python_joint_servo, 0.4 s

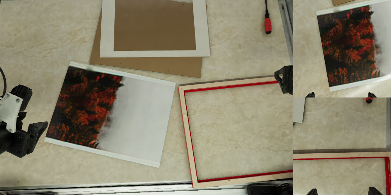R joints 4 77 70 -53 0 0, 335 -376 202, 49 3 -87, 7 -100 0, 60. L joints -25 58 59 -58 0 0, 231 288 213, 50 -23 -84, -44 -90 -1, 59. Camera 141 9 758, 25 -1 -97, -4 -100 0
right.servo_j([0.077, 1.352, 1.229, -0.925, 0.007, 0.002])
right.gripper.move(0.060)
left.servo_j([-0.445, 1.005, 1.029, -1.008, -0.004, 0.008])
left.gripper.move(0.059)

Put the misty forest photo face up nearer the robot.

left.servo_j([-0.444, 1.001, 1.023, -1.002, -0.008, -0.002])
